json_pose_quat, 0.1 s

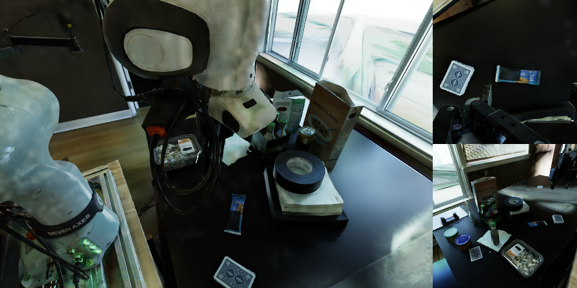R 308 -124 296, 0 17 -98, 58 80 14, 88. Camera 152 -407 626, 38 66 -65, 86 -51 -1
{"arm": {"position": [0.308, -0.124, 0.296], "rotation": [0.028, -0.305, -0.948, -0.082], "gripper": 0.088}}

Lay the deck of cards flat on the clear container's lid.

{"arm": {"position": [0.302, -0.152, 0.267], "rotation": [0.022, -0.346, -0.936, -0.065]}}
